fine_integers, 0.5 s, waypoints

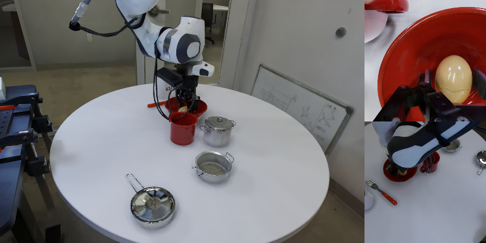R 682 84 22, -1 0 -100, -12 99 0, 59. Camera 327 -626 450, 38 77 -51, 91 -40 6
68207,8377,2192,1873,-31304,-48,5932

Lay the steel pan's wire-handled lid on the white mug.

67443,8071,5802,1917,-31302,-42,6539
